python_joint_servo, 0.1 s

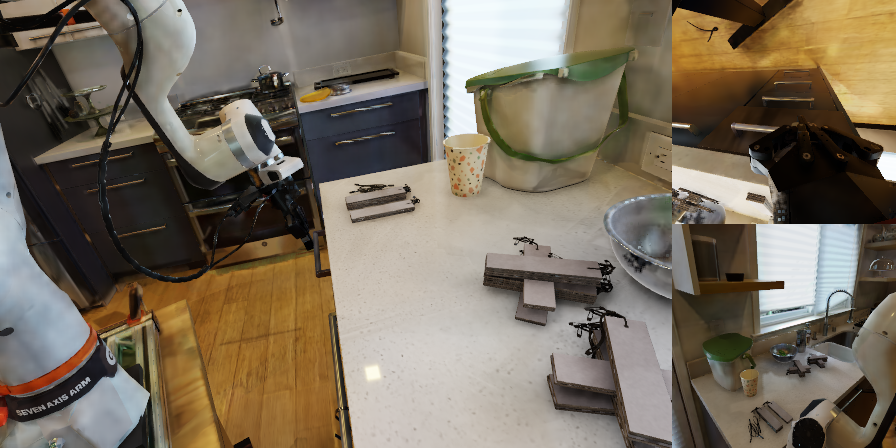R joints 11 17 16 -136 -47 145 93, 453 184 -83, 17 -30 -94, 45 87 -20, 0. Camera 241 -516 369, 33 80 -49, 87 -46 -17
arm.servo_j([0.185, 0.298, 0.286, -2.381, -0.822, 2.530, 1.616])
arm.gripper.move(0.000)

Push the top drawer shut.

arm.servo_j([0.159, 0.316, 0.278, -2.349, -0.819, 2.537, 1.549])
